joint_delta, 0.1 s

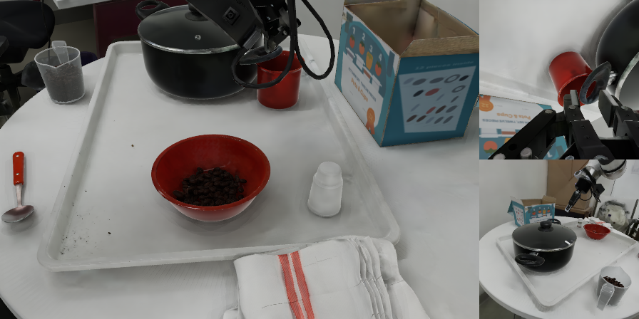R joints -59 70 64 -91 -36 131 -34, 706 -24 165, 12 51 -85, -62 71 33, 28. Camera 621 -675 442, 6 78 -62, 100 -7 0

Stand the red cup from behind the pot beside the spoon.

R602584495682531422428501
